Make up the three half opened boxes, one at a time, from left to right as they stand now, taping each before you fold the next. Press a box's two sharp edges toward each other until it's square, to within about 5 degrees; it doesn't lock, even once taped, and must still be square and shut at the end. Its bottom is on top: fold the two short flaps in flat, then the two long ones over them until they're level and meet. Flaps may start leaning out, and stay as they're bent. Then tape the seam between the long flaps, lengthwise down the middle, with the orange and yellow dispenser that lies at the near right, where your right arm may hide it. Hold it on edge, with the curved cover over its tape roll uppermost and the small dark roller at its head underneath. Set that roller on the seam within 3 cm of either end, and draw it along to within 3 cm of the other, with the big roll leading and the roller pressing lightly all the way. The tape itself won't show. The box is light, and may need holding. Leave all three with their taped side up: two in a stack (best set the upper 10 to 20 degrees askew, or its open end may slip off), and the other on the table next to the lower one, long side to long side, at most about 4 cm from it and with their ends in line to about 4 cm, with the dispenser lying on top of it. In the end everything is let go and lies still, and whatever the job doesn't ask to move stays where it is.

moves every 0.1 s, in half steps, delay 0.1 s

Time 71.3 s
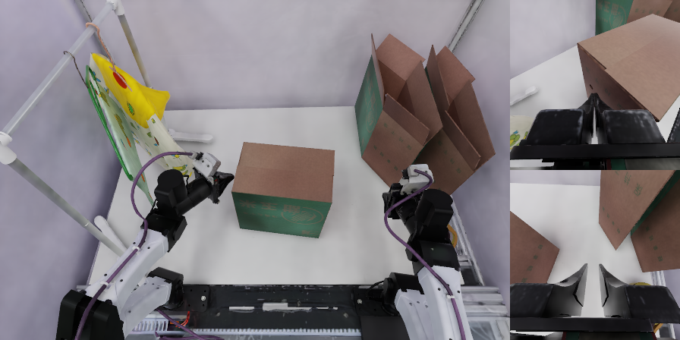C558 R584695355491537592600502509021 L478684365570516570571499429000

R379438519534460506488
R376440513532460507493
R388448506529464508493
R400454503524468507500
R431470504515480505494
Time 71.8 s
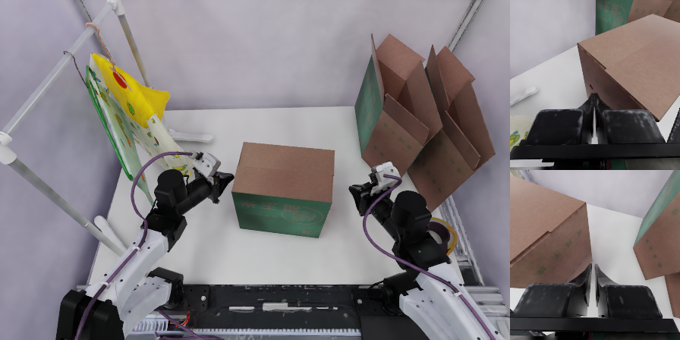C558 R557687356458520589591501542004 L478684365570516570571499429000

R452476505513488503500
R479482507509496502500
R496482509509502502500
R504486507506504501500
R506486507506504501500
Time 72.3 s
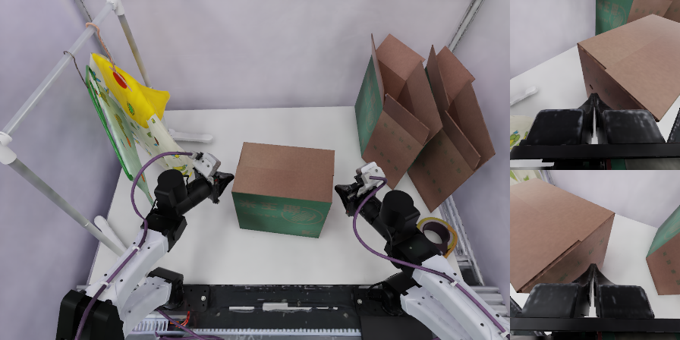C558 R549686356450518585586501551000 L478684365570516570571499429000

R506488507504504501500
R505488505504504501500
R505490505
R505492505
R503494503
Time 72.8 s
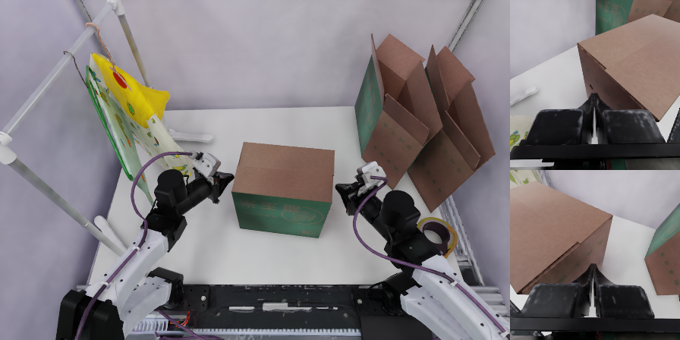C558 R549685356451516585587501550000 L478684365570516570571499429000

R502494501
hold
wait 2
R494496501502504500500 L508502500500498500500
R487496505502506500500 L516500500500496500500
R480494503502506500500 L522500497
